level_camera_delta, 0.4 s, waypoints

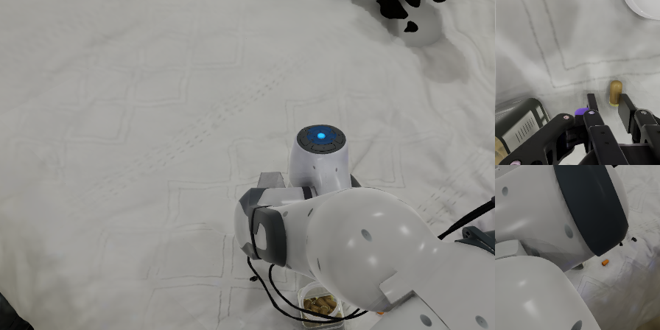R 112 982 540, 2 100 -2, 24 2 97, 26. Camera 1011, 0 79 61, 100 0 0

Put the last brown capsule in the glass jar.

R496510512502499503501
